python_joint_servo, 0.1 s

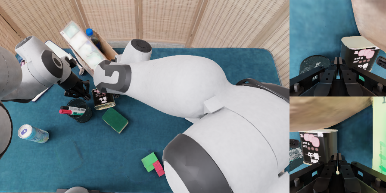R joints 27 28 8 -119 34 146 -58, 461 129 61, -15 35 -93, 28 -88 -38, 1. L joints 8 17 2 -134 -29 131 -31, 443 264 62, -20 -39 -90, 35 -88 31, 1. Camera 152 -12 847, 36 2 -93, 5 -100 0
right.servo_j([0.471, 0.490, 0.136, -2.078, 0.595, 2.548, -1.006])
right.gripper.move(0.001)
left.servo_j([0.132, 0.301, 0.037, -2.337, -0.500, 2.284, -0.540])
left.gripper.move(0.001)

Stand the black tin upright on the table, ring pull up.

right.servo_j([0.471, 0.524, 0.147, -2.076, 0.614, 2.601, -1.027])
right.gripper.move(0.000)
left.servo_j([0.135, 0.345, 0.024, -2.318, -0.525, 2.312, -0.509])
left.gripper.move(0.000)
